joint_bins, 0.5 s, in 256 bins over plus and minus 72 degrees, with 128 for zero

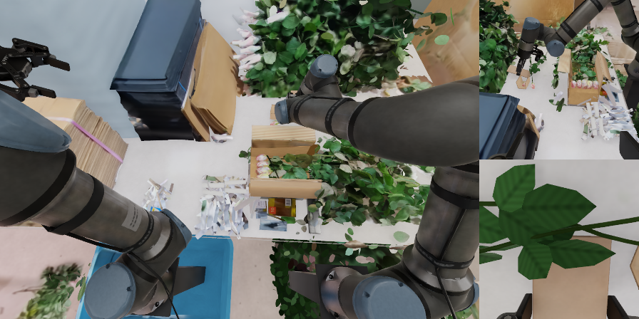R joints -71 -127 -96 -28 84 -164, 736 -222 31, 35 1 -94, -3 100 0, 74. L joints -34 -101 -71 -151 57 157, 428 435 435, 7 -86 -50, -100 -9 1, 88. Camera 69 2 761, 46 4 -89, 5 -100 -3

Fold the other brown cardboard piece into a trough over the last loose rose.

127 135 130 119 130 127 152 128 129 127 129 128 128 255
